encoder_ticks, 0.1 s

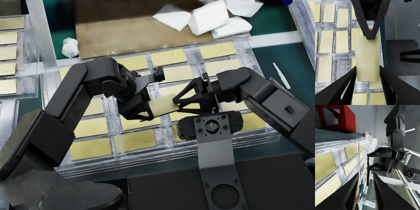R joints -38 26 48 -72 60 2 -62, 471 -34 117, -4 97 -25, -2 25 97, 35. L joints 49 -21 -48 70 55 -57 -68, 474 46 110, 1 -54 -84, -100 -1 0, 53. Camera -355 150 1170, 62 -10 -78, -16 -99 0
1615,2342,2590,1234,2727,2070,1343,35,2603,1814,1503,2843,2669,1397,1277,53

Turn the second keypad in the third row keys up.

1606,2326,2595,1243,2738,2065,1350,36,2603,1814,1503,2843,2669,1397,1277,46
